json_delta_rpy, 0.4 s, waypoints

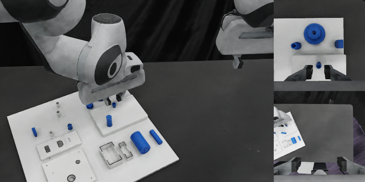R 335 -258 315, 3 1 -100, -3 -100 -2, 78. L 510 56 53, 0 0 -100, 38 -92 0, 24. Camera -123 48 706, 71 -7 -70, -10 -99 0

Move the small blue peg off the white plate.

{"left": {"position": {"x": 1.7, "y": 0.0, "z": -19.5}, "rotation": {"roll": 0.1, "pitch": 0.0, "yaw": 0.0}}}
